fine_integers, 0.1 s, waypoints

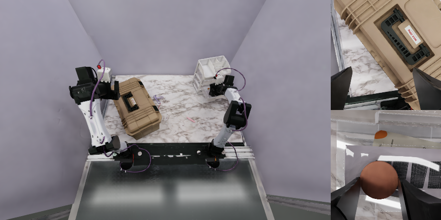R 475 -383 109, 68 18 -71, 29 -96 3, 52. L 269 339 371, 70 -12 -71, -17 -99 0, 86. Camera -173 42 953, 49 -2 -87, -2 -100 1
47497,-38265,10896,-28003,-4394,-11541,5250,26862,33880,37149,28359,-2406,11748,8629

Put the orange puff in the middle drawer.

47856,-37227,11131,-27202,-4830,-11914,4210,26818,33867,37064,28383,-2416,11743,8700
